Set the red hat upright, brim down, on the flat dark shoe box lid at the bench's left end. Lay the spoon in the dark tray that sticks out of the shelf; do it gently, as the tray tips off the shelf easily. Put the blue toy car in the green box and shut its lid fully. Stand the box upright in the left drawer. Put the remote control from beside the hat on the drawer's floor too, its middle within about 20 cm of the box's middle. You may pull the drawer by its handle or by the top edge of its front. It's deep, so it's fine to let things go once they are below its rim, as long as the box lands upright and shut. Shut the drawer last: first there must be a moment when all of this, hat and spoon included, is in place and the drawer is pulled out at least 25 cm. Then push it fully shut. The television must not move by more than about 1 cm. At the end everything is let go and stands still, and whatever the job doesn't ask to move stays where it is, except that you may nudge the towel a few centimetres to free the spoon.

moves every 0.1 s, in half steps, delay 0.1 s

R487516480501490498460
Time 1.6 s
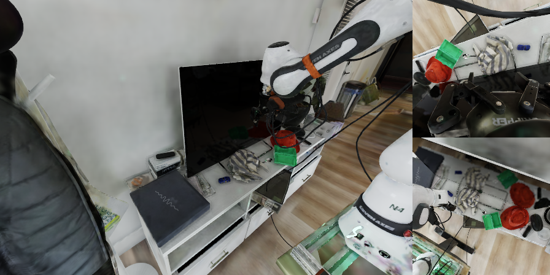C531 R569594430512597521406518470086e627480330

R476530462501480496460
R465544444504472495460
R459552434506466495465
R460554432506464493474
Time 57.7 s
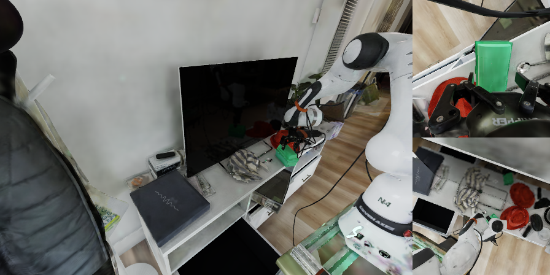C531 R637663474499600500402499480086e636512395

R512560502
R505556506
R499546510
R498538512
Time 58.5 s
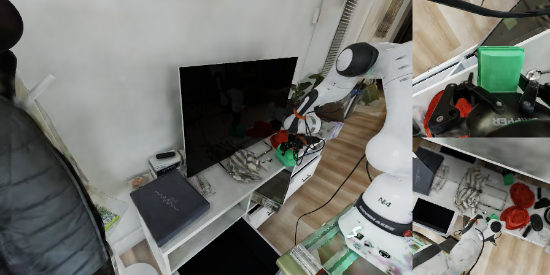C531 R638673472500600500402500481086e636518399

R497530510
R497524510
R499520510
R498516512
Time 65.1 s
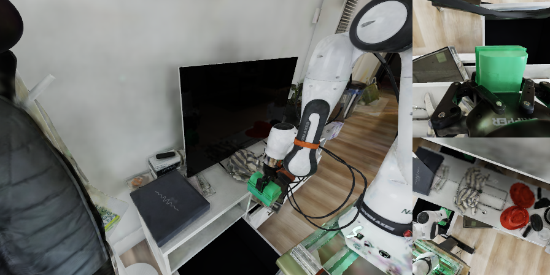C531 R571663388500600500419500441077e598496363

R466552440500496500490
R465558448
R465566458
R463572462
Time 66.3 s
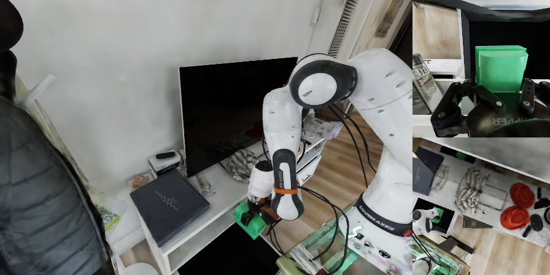C531 R554695367501600499421500438077e566526360

R479590485
R482590490
R487592496
R490592499
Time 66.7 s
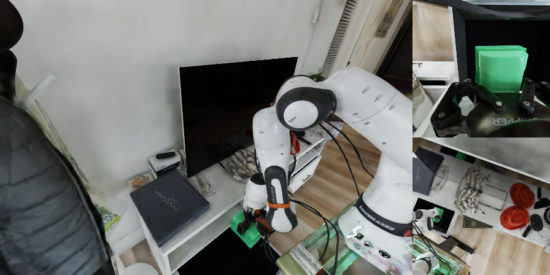C531 R552709364501600499421500438077e560541359

R491592502
R491592503
R491592503
R491592503
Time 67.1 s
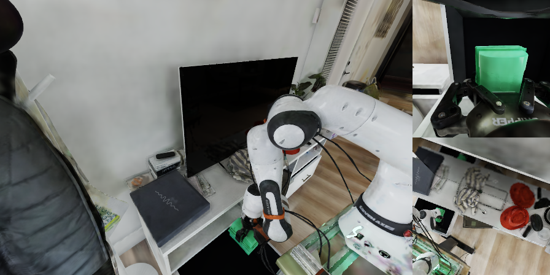C531 R552723364501600499421500438077e558555360

R490592505
R488592505
R488594505
R488594505
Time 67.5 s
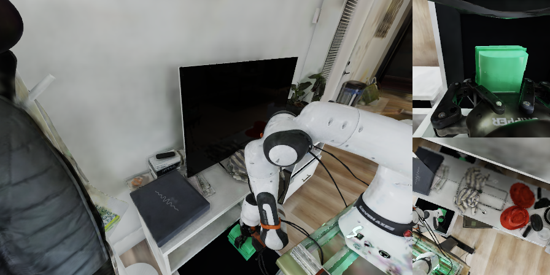C531 R552738364501600499422500438077e558569359

R488594505
R488590507
R488566507
R488556507
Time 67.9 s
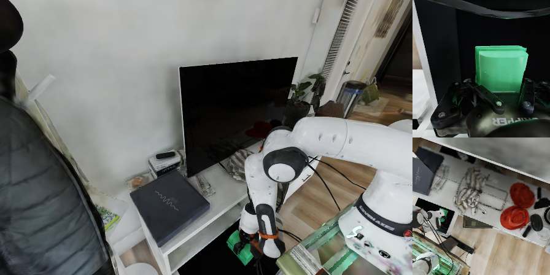C531 R552751364500600499422500438077e560583358

R488548507
R487542509
R488536507
R489524507
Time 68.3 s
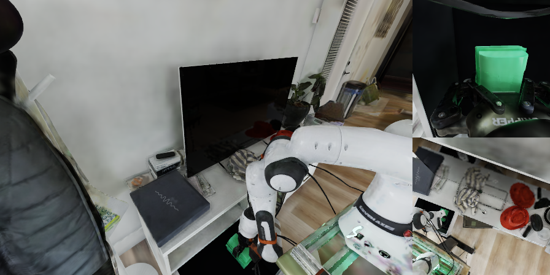C531 R552760364500600500422499438077e563591357

R491518508
R492514506
R492512506
R492512506
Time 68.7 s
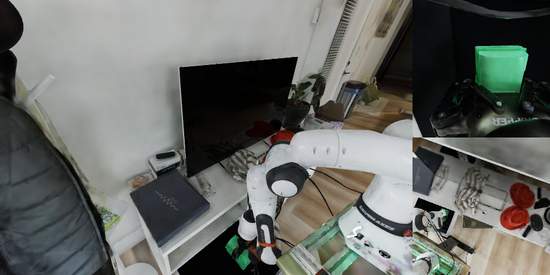C531 R551764364499600500422499438077e565596357

R494512507
R494508507
R498504506
R506502502498504493490
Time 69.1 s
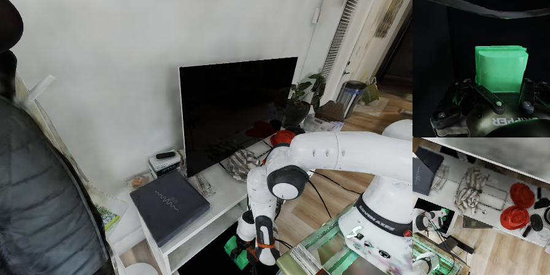C531 R549766365498600501422499438077e565598356

R515502498498502493490
R518502497498502493490
R518502497497502495490
R514500496
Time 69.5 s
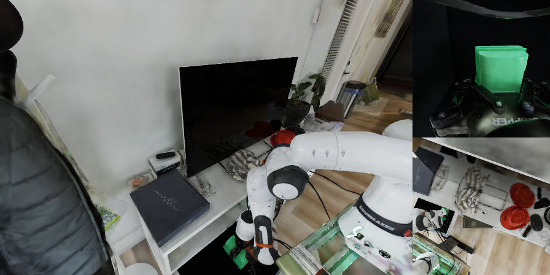C531 R549766365499600500421500438077e566598356

R505496497
R502496501
R497494503
R493494504
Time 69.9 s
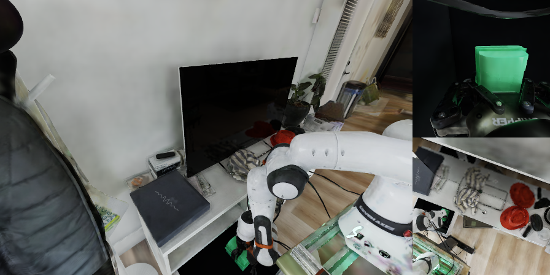C531 R551767364501600499421501439077e566598357

R493494504
R491494503
R491494503
R491494503
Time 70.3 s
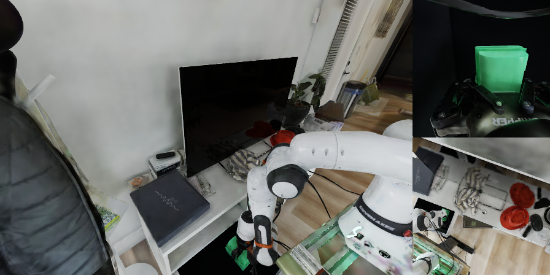C531 R551767365501600499421500438077e566598357

R491494503
R493494502
R496496501
hold
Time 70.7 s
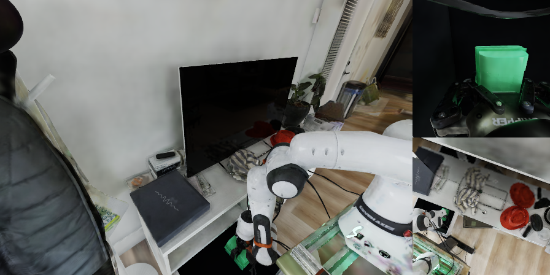C531 R550766365501600499421500438077e566598357

hold
hold
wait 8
R500500500500500500514
R500500500500500500510
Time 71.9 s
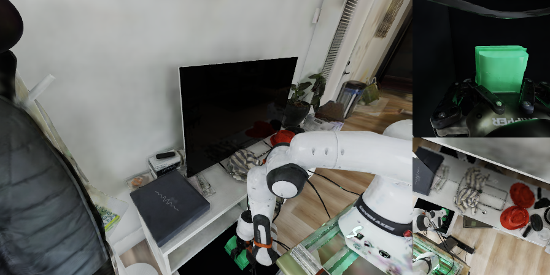C531 R550766365500600499421500439077e566597357

R500500500500500500510
R500500500500500500506
hold
hold
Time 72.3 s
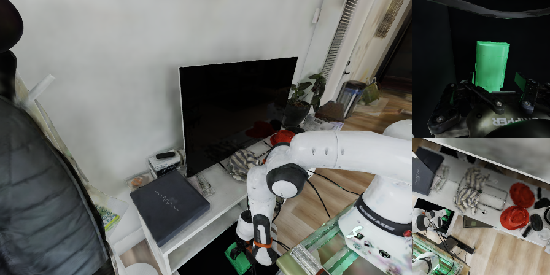C531 R550766365500600499421500439086e566597357

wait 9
R500474500
R500446500
R500418500
R502398501
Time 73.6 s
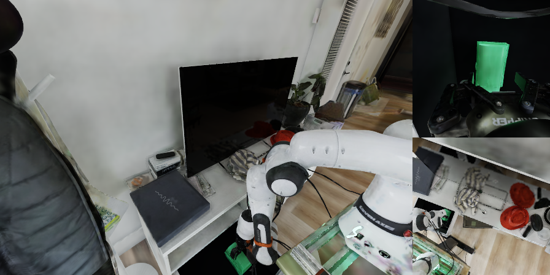C531 R550764365500600500421500439086e564594358

R502386499
R507382498
R509380497
R510380495
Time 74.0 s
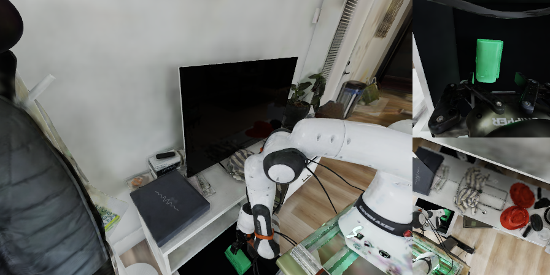C531 R549750366500600500421499439086e560582359

R510380495
R510380495
R507380496501500498460
R507382496501500498460
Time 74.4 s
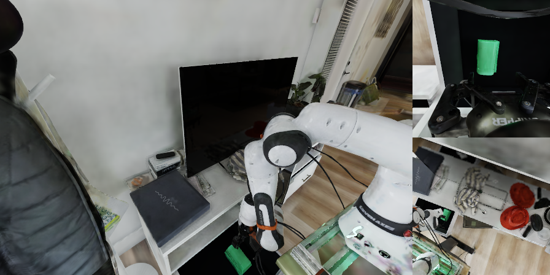C531 R550735365500600499421500439085e558567360

R507382498501500498460
R506382500501498498460
R506382500501498498460
R506384502501498498465
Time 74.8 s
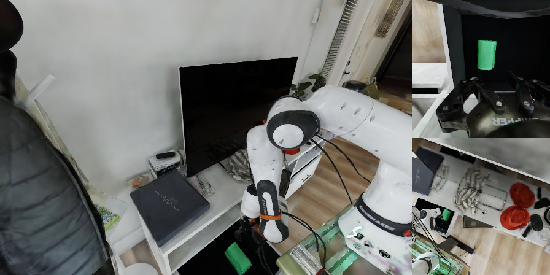C531 R550720365500600499421500439052e558552360

R508384502501500498474
R509384505501500498483
R509384505501500496492
R508384507
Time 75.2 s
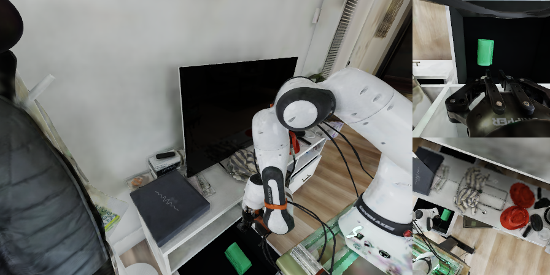C531 R550706365499600500421499439021e561538360

R508384509
R506382508
R506382508
R506382508
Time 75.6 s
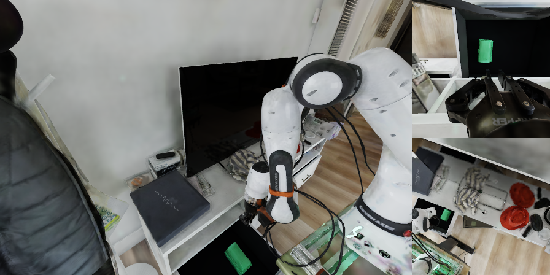C531 R551691366500600499421500439021e567522357

R509384513501502498500
R511384518501504498500
R516388530502512499500
R519392541502518499500
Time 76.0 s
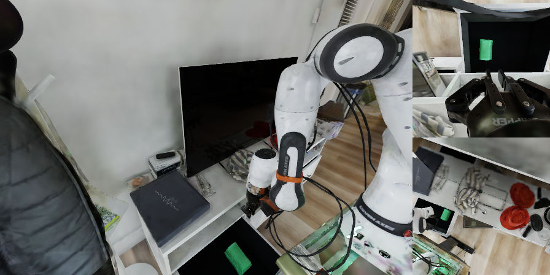C531 R552676367501600500420500440021e577508354

R526404558502528499500
R530416567502538499500
R533434579502546499500
R535448584504552501500
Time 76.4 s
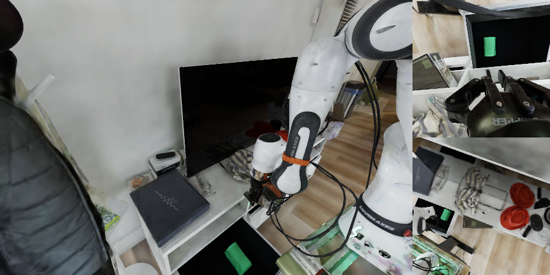C531 R556664375501600500414502450021e588497353

R534464588504554501500
R536474590504556499500
R535484592504558499500
R533488593504558499500
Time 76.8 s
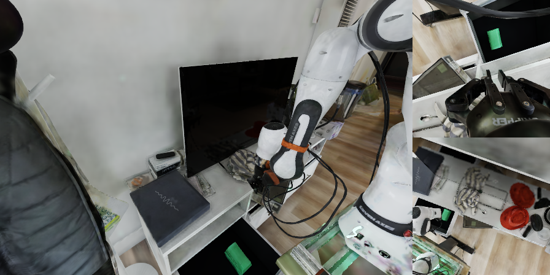C531 R563660387502600502404502472021e595494355

R528490596504558499500
R524492601504558499500
R523492603504558499500
R525496606504558499500
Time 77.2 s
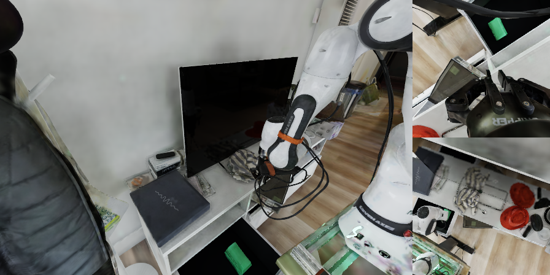C531 R570658399503600503400503499021e597493357

R525498606504558499500
R526502608505558497500
R528504609503558497500
R527506611503558497500
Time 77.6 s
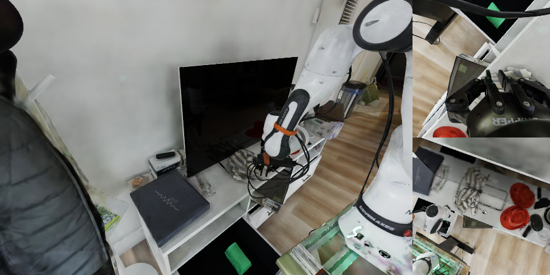C531 R576657412504600504403502526021e599494361

R527508612505558497500
R529508613505558497500
R529508613505558497500
R529508613505558497500
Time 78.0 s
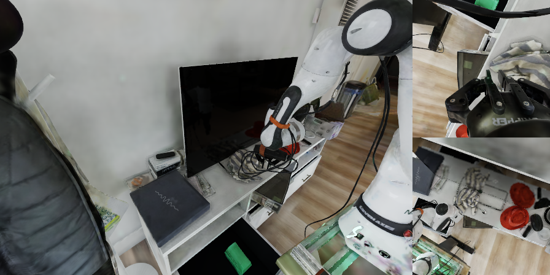C531 R582656425505600504414502551021e599496365

R528506615505558497500
R530506615504558495500
R530508615504556495500
R530510617506556495500
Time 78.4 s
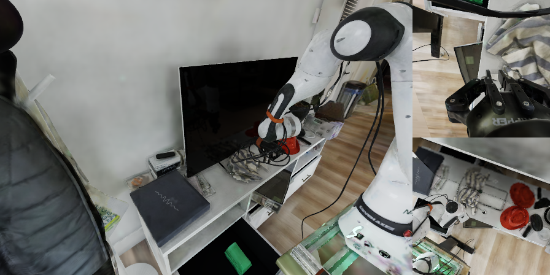C531 R588656438506600504431502572021e598499369

R528520617506552495500
R525530612503546497500
R515530590503534497500
R508538579503524497500
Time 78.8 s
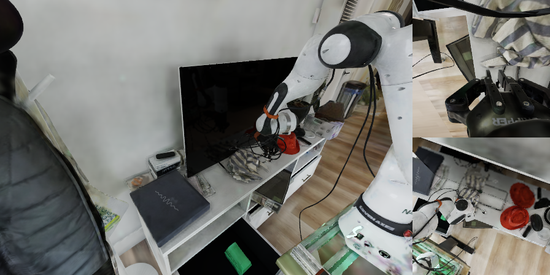C531 R594657450508600504449501586021e596504374

R500540569503518497500
R494540563501514496500
R491538558501512498500
R489530549501510498500
